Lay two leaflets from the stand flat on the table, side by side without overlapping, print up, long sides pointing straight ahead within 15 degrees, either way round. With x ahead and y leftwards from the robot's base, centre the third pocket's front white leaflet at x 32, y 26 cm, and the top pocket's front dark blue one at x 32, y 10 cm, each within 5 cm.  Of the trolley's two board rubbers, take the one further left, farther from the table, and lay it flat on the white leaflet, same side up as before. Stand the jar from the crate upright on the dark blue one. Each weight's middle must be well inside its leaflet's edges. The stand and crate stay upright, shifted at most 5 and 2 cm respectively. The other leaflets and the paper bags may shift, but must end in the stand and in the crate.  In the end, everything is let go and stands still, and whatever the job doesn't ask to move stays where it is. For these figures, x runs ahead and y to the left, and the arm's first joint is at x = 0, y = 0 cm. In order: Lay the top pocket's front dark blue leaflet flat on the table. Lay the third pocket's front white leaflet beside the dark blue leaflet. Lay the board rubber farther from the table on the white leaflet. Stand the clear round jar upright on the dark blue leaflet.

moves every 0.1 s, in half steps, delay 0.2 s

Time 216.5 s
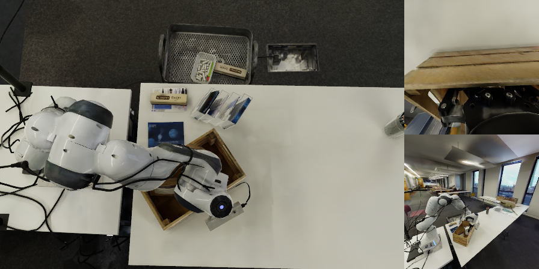C575 R500864292486596525413500450079e426721302

hold
hold
hold
hold
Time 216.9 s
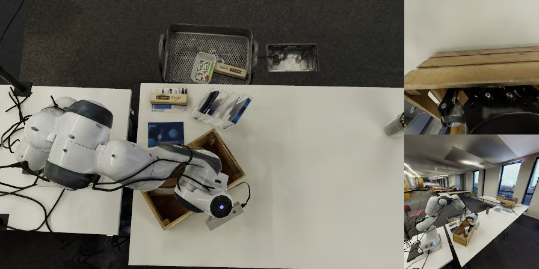C575 R500864292486596525413500450079e426721302

hold
hold
hold
hold
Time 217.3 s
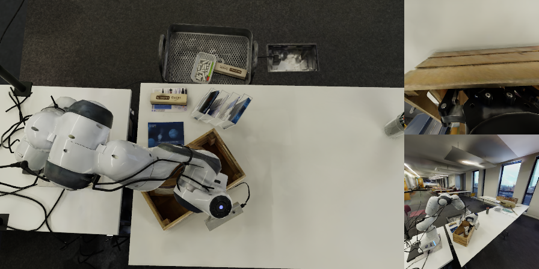C575 R500864292486596525413500450079e426721302

hold
hold
hold
hold
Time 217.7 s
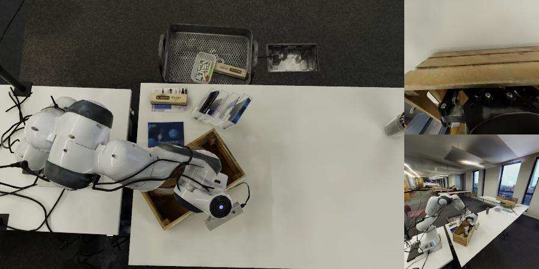C575 R500864292486596525413500450079e426721302

hold
hold
hold
hold
